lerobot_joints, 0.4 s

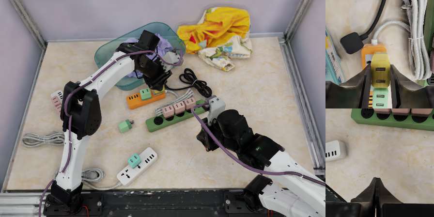R joints 41 43 31 -24 -2 16, 188 -127 138, 59 55 -59, 52 -82 -25, 0. L joints -30 132 118 -52 20 34, 431 7 89, 17 -50 -85, -94 -35 2, 26. Camera -171 -41 951, 50 4 -87, 0 -100 -5
{"right_j1.pos": 40.9, "right_j2.pos": 43.1, "right_j3.pos": 31.1, "right_j4.pos": -23.6, "right_j5.pos": -1.9, "right_j6.pos": 15.8, "right_grip.pos": 0, "left_j1.pos": -29.8, "left_j2.pos": 131.5, "left_j3.pos": 118.1, "left_j4.pos": -51.5, "left_j5.pos": 20.2, "left_j6.pos": 34.4, "left_grip.pos": 30}

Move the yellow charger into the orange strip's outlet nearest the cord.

{"right_j1.pos": 40.6, "right_j2.pos": 43.9, "right_j3.pos": 31.7, "right_j4.pos": -19.2, "right_j5.pos": -2.7, "right_j6.pos": 14.9, "right_grip.pos": 0, "left_j1.pos": -29.7, "left_j2.pos": 129.0, "left_j3.pos": 115.9, "left_j4.pos": -51.1, "left_j5.pos": 19.7, "left_j6.pos": 34.1, "left_grip.pos": 0}
